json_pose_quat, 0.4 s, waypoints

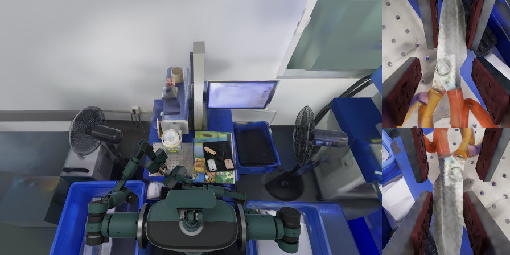R 366 176 184, 40 55 -73, 80 -59 0, 22. L 389 201 191, -24 -34 -91, -82 57 0, 39. Camera -126 -17 1490, 55 2 -83, 1 -100 -2
{"right": {"position": [0.366, 0.176, 0.184], "rotation": [0.164, -0.831, -0.420, -0.325], "gripper": 0.022}, "left": {"position": [0.389, 0.201, 0.191], "rotation": [0.192, 0.450, -0.866, 0.099], "gripper": 0.039}}

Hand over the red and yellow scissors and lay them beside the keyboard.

{"right": {"rotation": [0.163, -0.831, -0.420, -0.326], "gripper": 0.000}, "left": {"position": [0.400, 0.218, 0.227], "rotation": [0.192, 0.460, -0.861, 0.100], "gripper": 0.040}}
